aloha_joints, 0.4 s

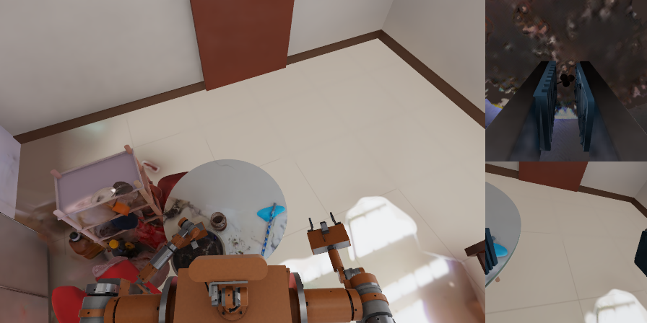R joints 70 -69 -85 -119 14 29 -9, 391 -382 258, 94 2 -35, 13 -95 29, 88. L joints -95 -88 131 -94 -6 96 113, 375 234 22, 0 -1 -100, -43 90 0, 11. Camera -81 -42 1470, 55 1 -83, -3 -100 -2
[-1.660, -1.529, 2.287, -1.637, -0.098, 1.671, 1.978, 0.13, 1.219, -1.210, -1.478, -2.071, 0.236, 0.514, -0.162, 1.00]

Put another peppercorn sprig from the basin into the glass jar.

[-1.661, -1.530, 2.286, -1.652, -0.099, 1.686, 1.978, 0.01, 1.219, -1.210, -1.478, -2.071, 0.236, 0.514, -0.162, 1.00]
